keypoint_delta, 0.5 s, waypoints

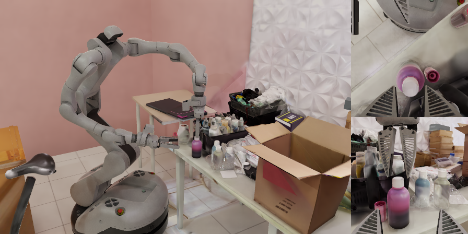R 6 795 1721, 98 17 8, 8 0 -100, 92. L 133 749 1762, 0 100 0, 12 0 99, 44. Camera 902, 0 34 94, 100 0 0

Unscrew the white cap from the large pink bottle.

R500500500500500495500500504 L499520500499499494500500508
